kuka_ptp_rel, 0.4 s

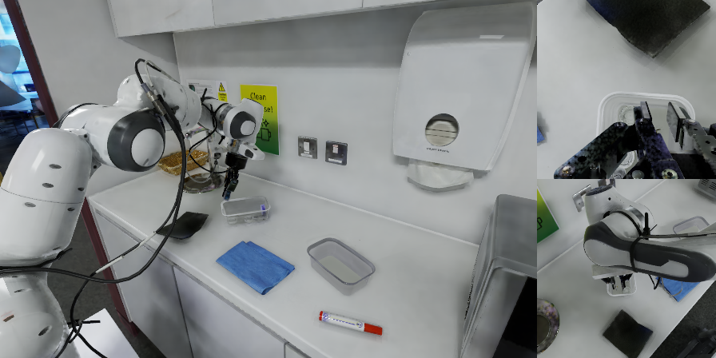R joints 3 32 13 -80 7 94 45, 597 196 95, -34 14 -93, 52 85 -7, 24. Camera 58 -550 574, 65 64 -42, 69 -73 -4

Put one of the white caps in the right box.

PTP_REL {A1 -2.13, A2 0.37, A3 -0.03, A4 -0.17, A5 3.00, A6 0.55, A7 -0.57}
GRIP(23.9)
